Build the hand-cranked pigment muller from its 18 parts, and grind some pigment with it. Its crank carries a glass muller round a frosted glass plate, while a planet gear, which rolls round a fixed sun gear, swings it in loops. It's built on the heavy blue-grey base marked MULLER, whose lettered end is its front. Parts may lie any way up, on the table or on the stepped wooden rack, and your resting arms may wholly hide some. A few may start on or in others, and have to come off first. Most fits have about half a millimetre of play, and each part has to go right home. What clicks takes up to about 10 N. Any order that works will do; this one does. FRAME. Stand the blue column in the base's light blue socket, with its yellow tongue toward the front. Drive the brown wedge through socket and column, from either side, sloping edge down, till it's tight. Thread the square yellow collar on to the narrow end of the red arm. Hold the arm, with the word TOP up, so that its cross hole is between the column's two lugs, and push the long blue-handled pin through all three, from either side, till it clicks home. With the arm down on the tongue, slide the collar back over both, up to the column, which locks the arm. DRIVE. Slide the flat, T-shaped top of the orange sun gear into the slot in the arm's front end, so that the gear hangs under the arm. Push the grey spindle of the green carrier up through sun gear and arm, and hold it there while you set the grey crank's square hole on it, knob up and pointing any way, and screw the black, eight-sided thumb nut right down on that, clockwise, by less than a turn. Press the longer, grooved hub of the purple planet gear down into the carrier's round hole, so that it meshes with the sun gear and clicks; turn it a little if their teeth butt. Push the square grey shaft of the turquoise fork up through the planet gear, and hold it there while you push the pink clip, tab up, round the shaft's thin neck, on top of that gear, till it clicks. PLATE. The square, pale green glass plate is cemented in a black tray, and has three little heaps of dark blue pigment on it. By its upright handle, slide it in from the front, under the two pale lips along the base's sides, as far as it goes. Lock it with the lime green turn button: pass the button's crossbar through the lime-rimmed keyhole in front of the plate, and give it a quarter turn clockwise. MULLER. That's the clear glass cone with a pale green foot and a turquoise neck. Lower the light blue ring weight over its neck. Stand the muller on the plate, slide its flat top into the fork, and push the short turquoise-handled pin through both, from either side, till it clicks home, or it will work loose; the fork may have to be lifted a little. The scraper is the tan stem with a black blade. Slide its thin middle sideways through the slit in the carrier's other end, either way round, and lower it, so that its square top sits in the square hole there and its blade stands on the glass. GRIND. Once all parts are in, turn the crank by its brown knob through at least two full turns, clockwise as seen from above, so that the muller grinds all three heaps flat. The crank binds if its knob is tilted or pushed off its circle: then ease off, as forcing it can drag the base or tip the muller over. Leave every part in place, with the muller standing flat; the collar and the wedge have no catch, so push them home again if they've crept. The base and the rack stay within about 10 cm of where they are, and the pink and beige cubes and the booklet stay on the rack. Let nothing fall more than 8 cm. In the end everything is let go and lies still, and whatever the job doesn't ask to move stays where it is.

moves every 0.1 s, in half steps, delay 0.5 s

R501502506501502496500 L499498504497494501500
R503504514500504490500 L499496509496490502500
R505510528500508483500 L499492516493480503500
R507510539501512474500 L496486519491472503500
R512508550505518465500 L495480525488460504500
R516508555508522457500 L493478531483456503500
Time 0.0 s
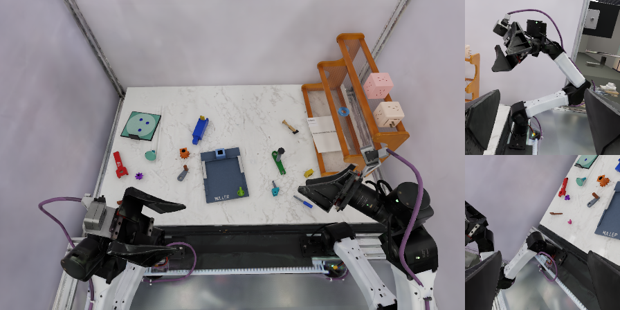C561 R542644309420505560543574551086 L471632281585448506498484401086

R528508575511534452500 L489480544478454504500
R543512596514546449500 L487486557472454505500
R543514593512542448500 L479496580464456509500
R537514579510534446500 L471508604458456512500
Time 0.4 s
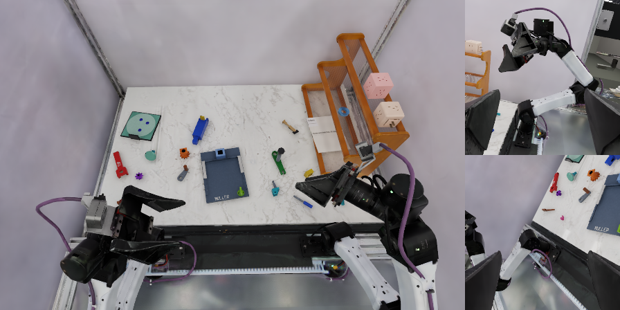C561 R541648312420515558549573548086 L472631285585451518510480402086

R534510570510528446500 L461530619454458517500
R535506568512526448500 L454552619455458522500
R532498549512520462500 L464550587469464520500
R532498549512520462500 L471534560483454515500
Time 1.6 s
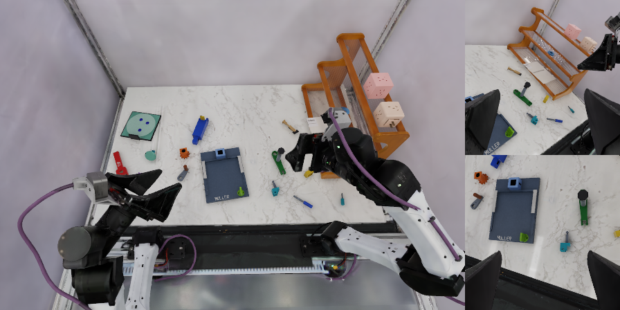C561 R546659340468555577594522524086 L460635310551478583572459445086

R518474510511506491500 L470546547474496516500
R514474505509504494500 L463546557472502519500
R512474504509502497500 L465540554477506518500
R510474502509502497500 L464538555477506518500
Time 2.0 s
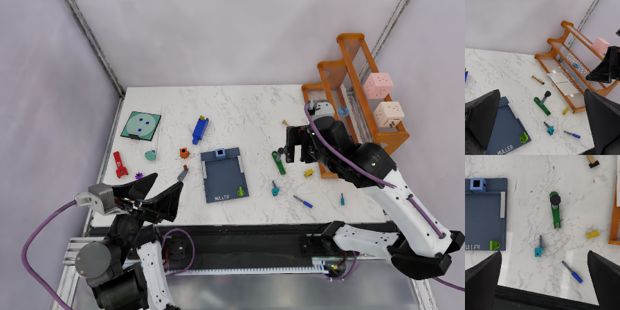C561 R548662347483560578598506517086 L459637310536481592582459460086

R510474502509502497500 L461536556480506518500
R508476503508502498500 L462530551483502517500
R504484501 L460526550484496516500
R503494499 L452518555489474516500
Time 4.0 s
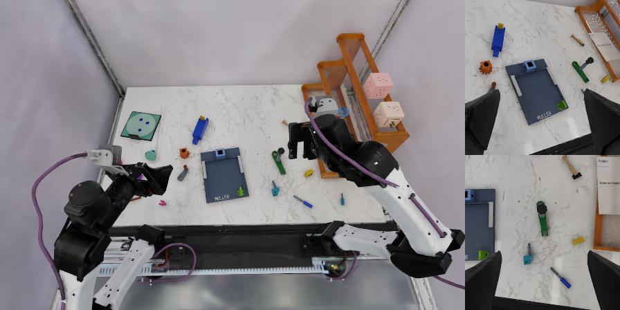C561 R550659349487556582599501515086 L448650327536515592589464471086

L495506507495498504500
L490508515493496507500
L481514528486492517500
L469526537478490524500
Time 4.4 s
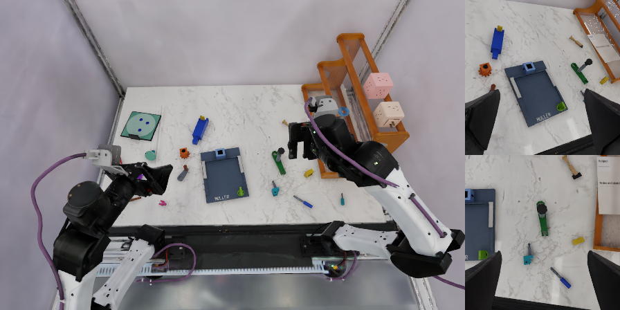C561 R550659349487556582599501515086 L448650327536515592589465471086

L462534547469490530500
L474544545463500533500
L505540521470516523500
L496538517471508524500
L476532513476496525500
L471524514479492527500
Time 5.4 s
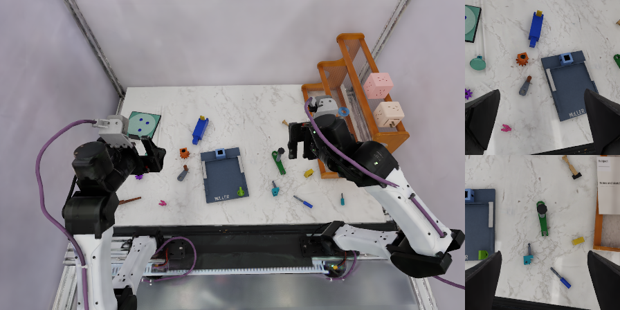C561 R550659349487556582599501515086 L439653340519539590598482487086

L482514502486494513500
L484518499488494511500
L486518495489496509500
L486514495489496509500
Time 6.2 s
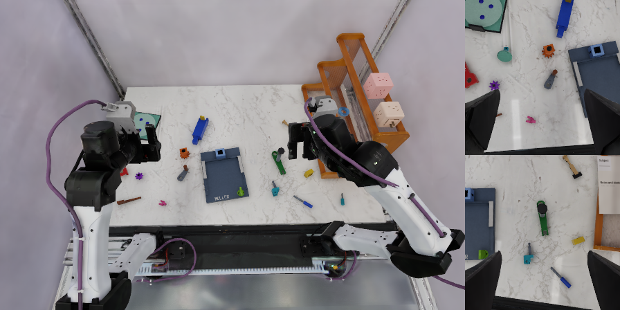C561 R550659349487556582599501515086 L434657347507551585600495495086

L495506482
L497506483
L499508484
L497508486
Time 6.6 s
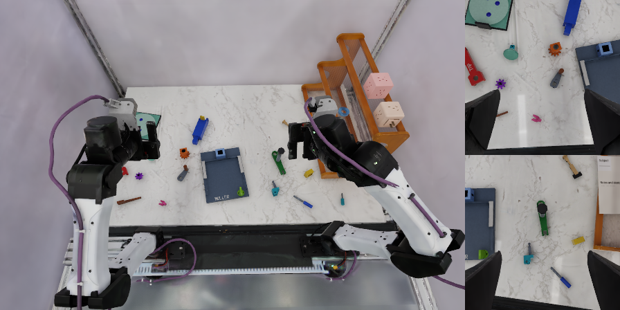C561 R550659349487556582599501515086 L433658349504554584600498496086

L498504489
L498500492
hold
hold
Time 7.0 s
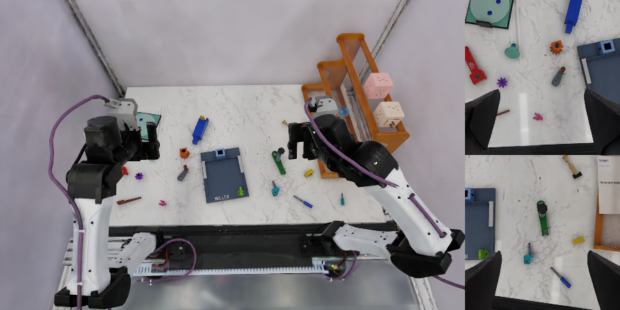C561 R550659349487556582599501515086 L433658348504555583600499496086

hold
hold
R500502517501502498500 L498498513503498499500
R502504533503504499500 L495500528506498499500
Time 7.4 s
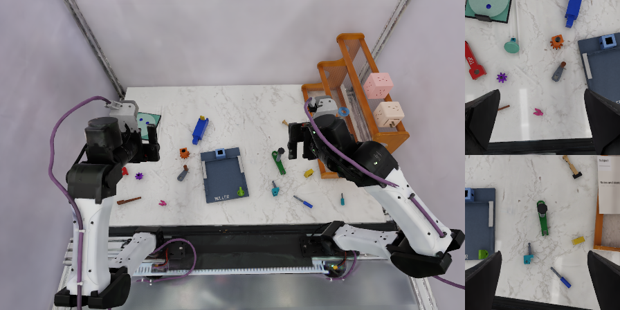C561 R550659349487556582599501515086 L433659347504557582600499496086

R503506563506510499500 L490502549507498500500
R504506588509512501500 L488502567510498500500
R502498582510510502500 L490508566507498500500
R500496588513508502500 L494518576506502499500
R499490589515508503500 L494520579507502497500
R500492602518510503500 L491516586509502497500
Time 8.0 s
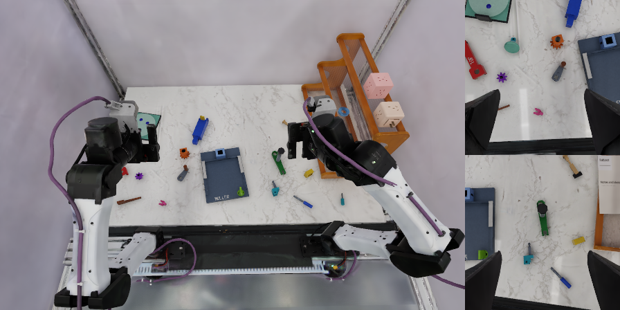C561 R551661351489557581599500513086 L432658348503555583600500497086

R502492582513508502500 L496512568507502497500
R500490578515508503500 L496512575508504498500
R501484572515508503500 L495514577508502498500
R505484574515510503500 L492510578511502498500
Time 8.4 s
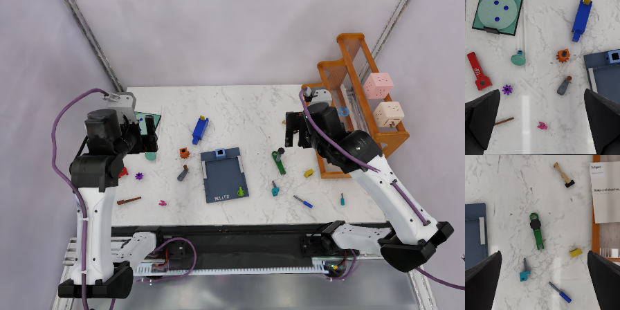C561 R551663363494556583600500507086 L429659357500553585600501499086

R505482559513508502500 L495512563509502497500
R506476548515506503500 L497514554507502497500
R507466539515504503500 L497512547507504497500
R510464538515506503500 L498512545507504497500
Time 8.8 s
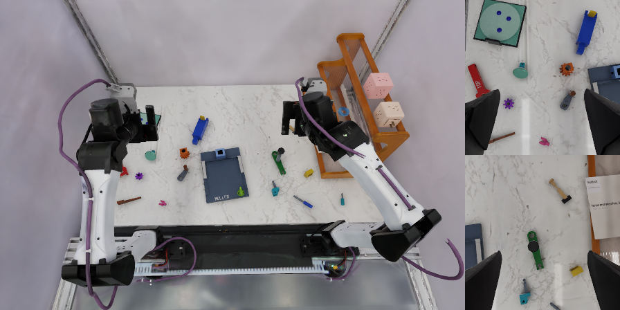C561 R551665373499553585600500502086 L428660367499552586600501501086

R508470537513506502500 L498514542
R508468535513504502500 L501514537
R508462527515504503500 L502512528
R508460523515504503500 L502512526
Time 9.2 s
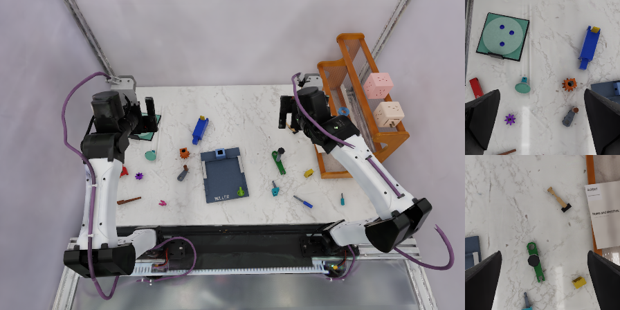C561 R551667380501553585600500499086 L426660374498549587600501502086

R508462520513504502500 L502510526504502498500
R509464518512502501500 L499508529
R509464516512502501500 L501510530
R509464516512502501500 L500510524
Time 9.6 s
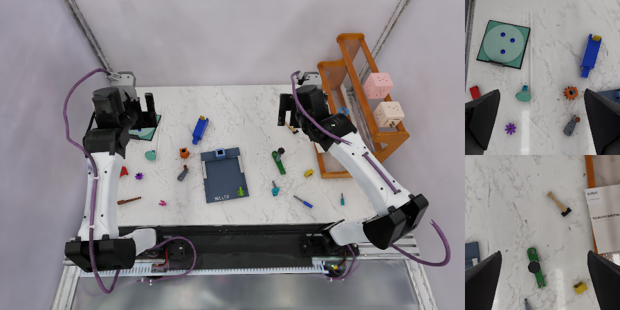C561 R551668382502552585600500498086 L425661379498548588600500502086

R507468515510504502500 L502508518
R505476511509502501500 L501506513
R504488505 L502504511
R503498502 L502504511
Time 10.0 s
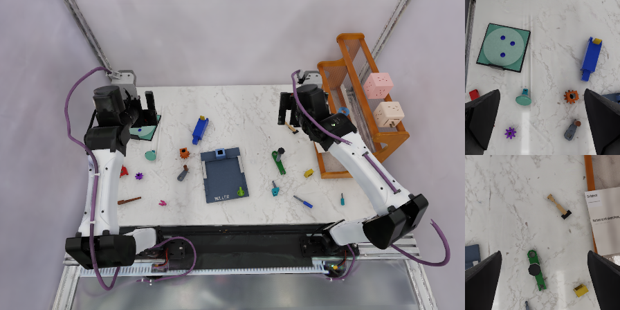C561 R551668383502551586600500498086 L425662381498547588600500502086

R504502501 L502504511
R503502499 L503506509
L503508507
L502510504
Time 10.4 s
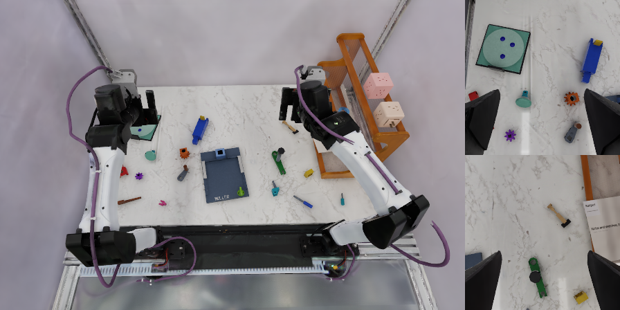C561 R552663385501547588600501498086 L425662382498547588600500502086

L502510501
L501510498
L501506498
hold
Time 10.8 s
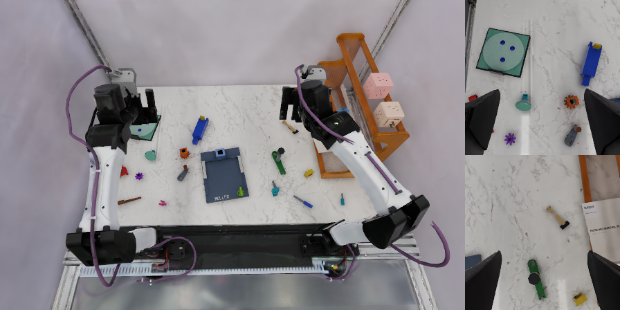C561 R552663385502547588600501497086 L425661383499545589600500501086

hold
hold
hold
hold
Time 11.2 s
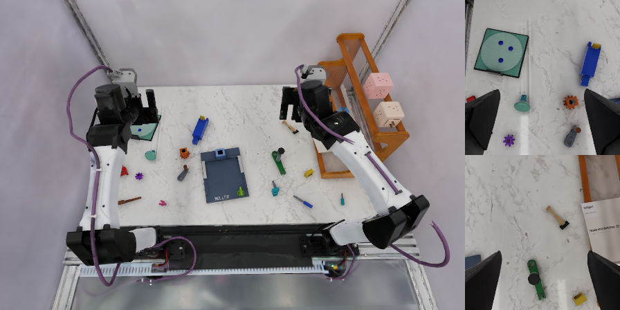C561 R552663385502547588600501497086 L425663383500546589600500501086

hold
L509512497497502501474
L519526496495504504474
L535550495489506505481
L549564495487510508500
L541548497492508509500
L540548499493506510500
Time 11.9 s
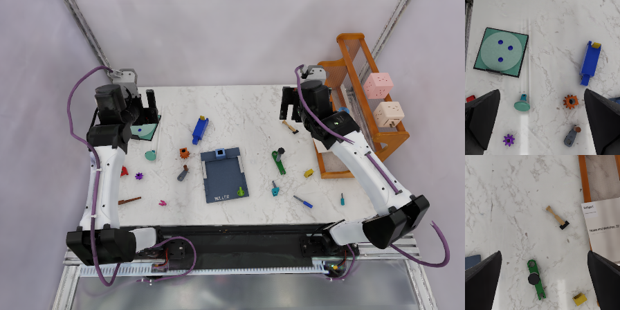C561 R552663385502547588600501497086 L425663383500546589600500501079

L537550499493504510500
L546562500492506512500
L534548500493504510500
L531550504493504510500
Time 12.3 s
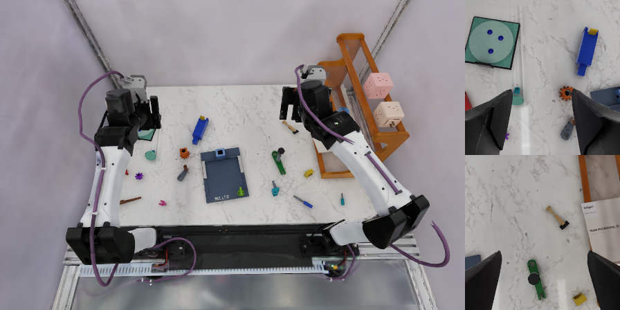C561 R552663385502547588600501497086 L432673382505553584600500494060

L533554508493504510500
L544568506490506510500
L535554505492504509500
L530554513494504505500
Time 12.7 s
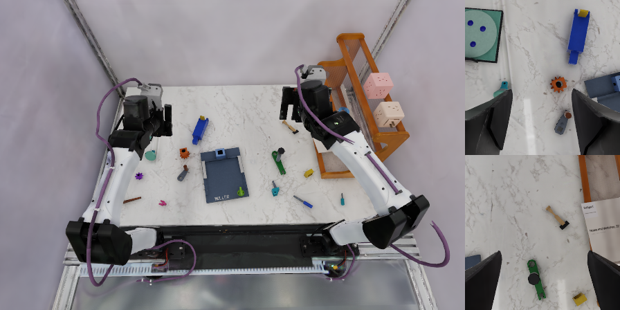C561 R552663385502547588600501497086 L439682381507558581599503489060

L527554524498502503500
L536568530498504503500
L530558523
L526554533500504500500
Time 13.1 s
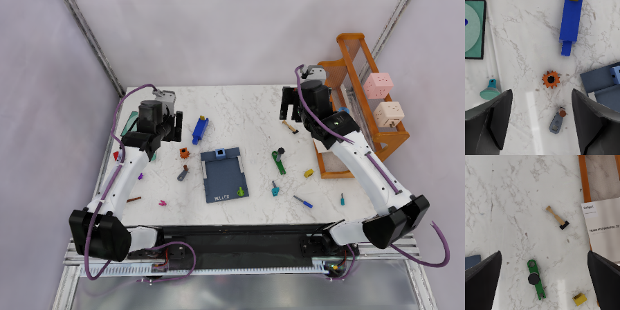C561 R552663385502547588600501497086 L446691381509564577598506483060

L521548544505502496500
L526558554505504493500
L520550541503504495500
L522548542502506494500
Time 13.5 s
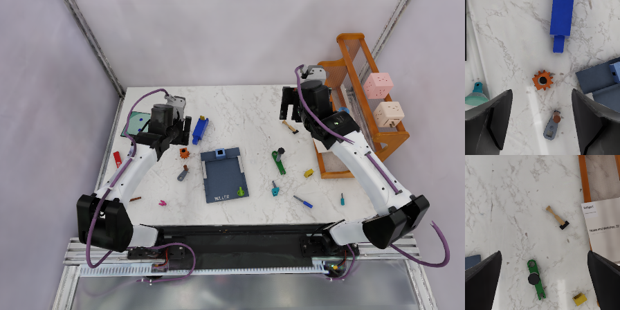C561 R552663385502547588600501497086 L450702384511567573598507479060

L523544548506506492500
L524548556506508492500
L521542546505506493500
L518532541505506493500
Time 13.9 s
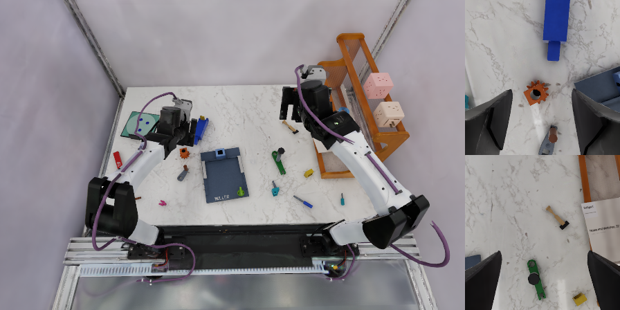C561 R552663385502547588600501497086 L452712390512568572597506478060

L513516541509504494500
L513512541509504494500
L511512537507504493500
L510506534506504495500
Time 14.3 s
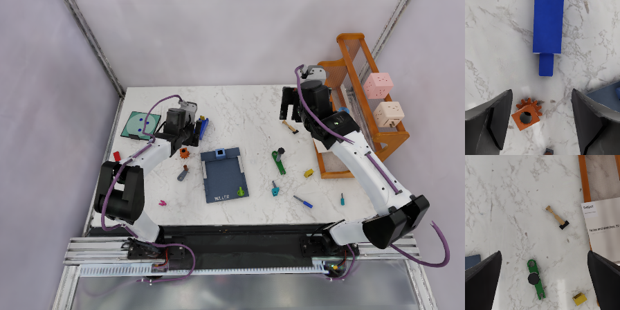C561 R552663385502547588600501497086 L456722395516569571597503475060

L508494530508502496500
L508490530508502496500
L508488530509502497500
L510490531508502496500
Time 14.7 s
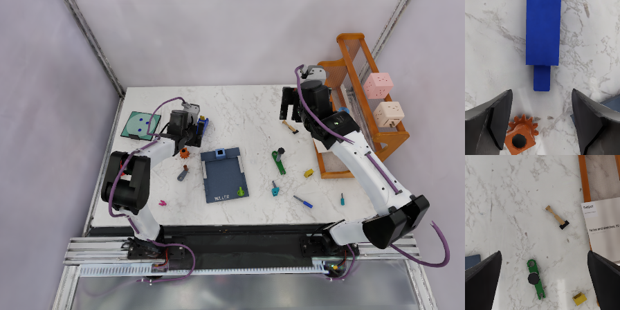C561 R552663385502547588600501497086 L457727399519568571596501474060

L509492533508502496500
L508492530507502497500
L507488529507502497500
L505482525507502497500
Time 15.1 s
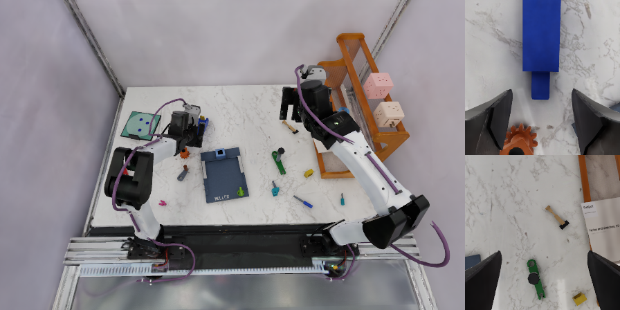C561 R552663385502547588600501497086 L458730400520568571596500473060

L504478522507502497500
L504478522507502497500
L504478519508502498500
L504480519508502498500
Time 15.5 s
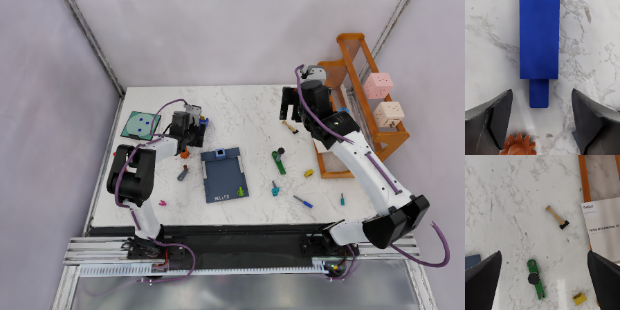C561 R552663385502547588600501497086 L458732402521568570596499472060

L503482517506500499500
L502488511
L501494506
L499504497
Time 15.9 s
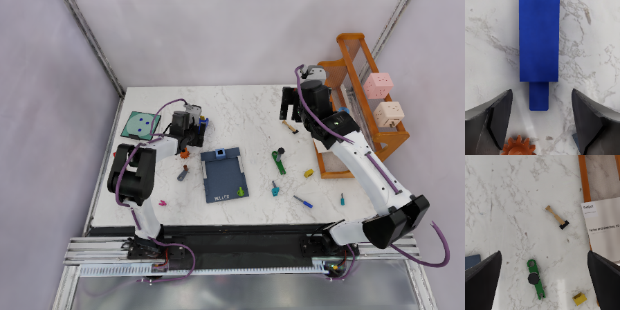C561 R552663385502547588600501497086 L459732402522567571596499472060

L499508494
L499508494
L499508494
L499506494
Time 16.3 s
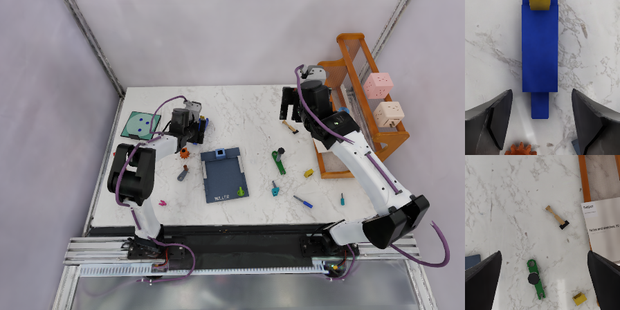C561 R552663385502547588600501497086 L459728405522564573596499472060

L499506494
L499506494
L498506496
L498506496
L498506496
L498506496
L498504496
L498504496
L498504496
L499502497
hold
L499510504
L500518510
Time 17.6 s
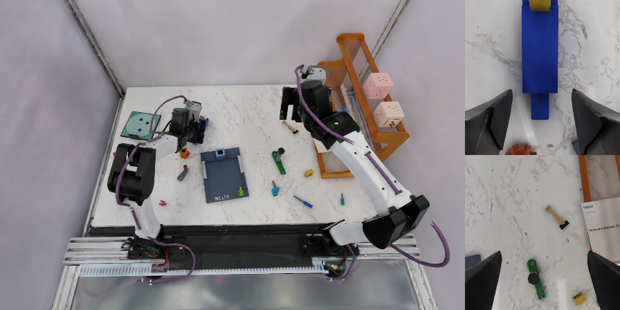C561 R552663385502547588600501497086 L459729405522565573596499472060

L503522517
L506516523500500500500
L506502531
L508488537508500498500
L508478537511500498500
L508478537511500498500
